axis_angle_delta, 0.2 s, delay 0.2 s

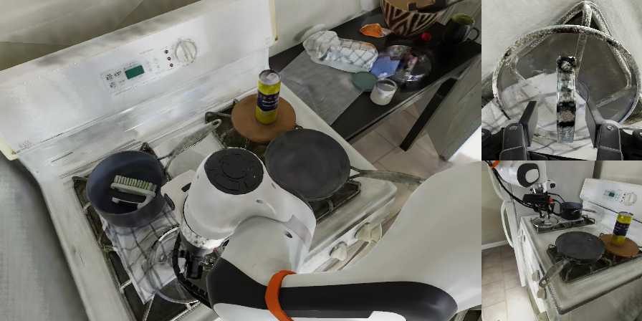R 562 256 84, 22 17 -96, -67 74 -2, 50. Camera 333 342 732, 40 -40 -82, -71 -71 0

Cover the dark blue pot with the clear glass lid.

position: 0.4 0.8 -0.1; rotation: 0.94 0.26 -0.20 1.5; gripper: 5.1
